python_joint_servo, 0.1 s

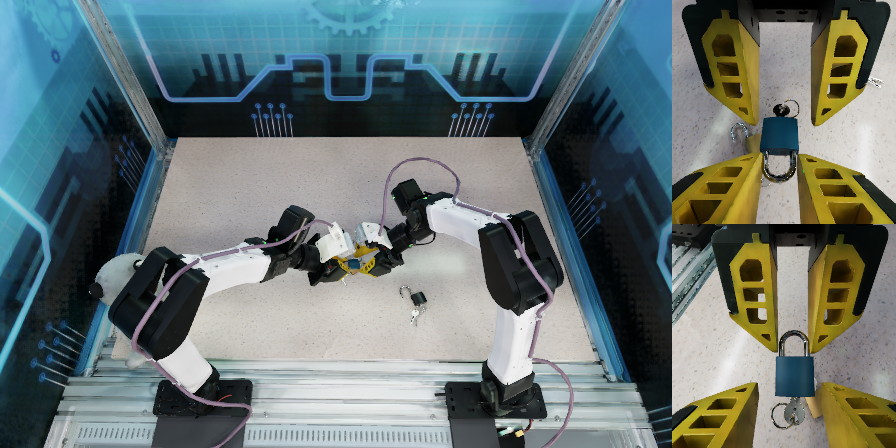R joints 24 111 72 -41 -52 -76, 286 -32 92, -23 77 -60, 96 27 -3, 36. L joints -34 94 47 -1 31 27, 278 12 94, 18 -74 -64, -96 -26 3, 20. Camera -166 19 938, 55 1 -83, 1 -100 -1
right.servo_j([0.415, 1.942, 1.255, -0.709, -0.915, -1.321])
right.gripper.move(0.036)
left.servo_j([-0.595, 1.638, 0.824, -0.015, 0.539, 0.467])
left.gripper.move(0.020)

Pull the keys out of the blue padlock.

right.servo_j([0.403, 1.939, 1.274, -0.750, -0.867, -1.344])
left.servo_j([-0.596, 1.637, 0.828, -0.013, 0.539, 0.466])
left.gripper.move(0.000)
